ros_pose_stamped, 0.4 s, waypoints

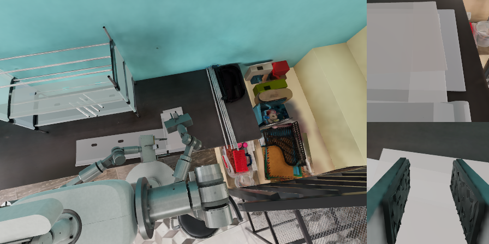R 472 -327 73, 73 13 -67, 18 -98 0, 28. L 261 -237 61, -1 -86 -51, -100 1 0, 94. Camera 70 -319 1260, 27 -5 -96, -20 -98 0
right_pose: {position: {x: 0.4717, y: -0.3268, z: 0.0735}, orientation: {x: -0.911, y: -0.081, z: -0.402, w: 0.037}}
right_gripper: {position: 0.0279}
left_pose: {position: {x: 0.2613, y: -0.2373, z: 0.0614}, orientation: {x: 0.610, y: -0.618, z: 0.350, w: 0.352}}
left_gripper: {position: 0.0940}

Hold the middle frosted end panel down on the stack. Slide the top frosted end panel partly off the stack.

right_pose: {position: {x: 0.4722, y: -0.3253, z: 0.0616}, orientation: {x: -0.911, y: -0.079, z: -0.402, w: 0.038}}
right_gripper: {position: 0.0277}
left_pose: {position: {x: 0.2588, y: -0.2408, z: 0.0542}, orientation: {x: 0.609, y: -0.618, z: 0.352, w: 0.351}}
left_gripper: {position: 0.0337}
